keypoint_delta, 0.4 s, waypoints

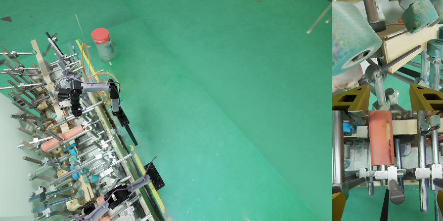R -685 1073 587, -39 88 -26, -53 2 85, 93. L -522 1312 -30, -40 71 58, -26 -70 67, 37. Camera 2270, 0 88 48, 100 0 0

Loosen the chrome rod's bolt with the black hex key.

R500500500 L502520505484470507503474541
